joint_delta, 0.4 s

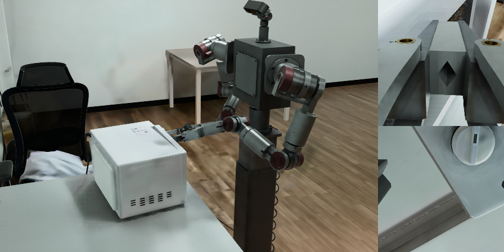R joints 75 -95 -115 -77 -130 44 -19, 362 -248 172, 99 11 -1, -9 86 50, 75. L joints 71 94 -40 -99 -2 45 -13, 371 -36 231, 44 -79 -43, -87 -49 1, 0. Camera 941 1739 977, -32 -88 -34, -94 34 0

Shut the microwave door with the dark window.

R515490502505508493485477 L493502496507497500499500
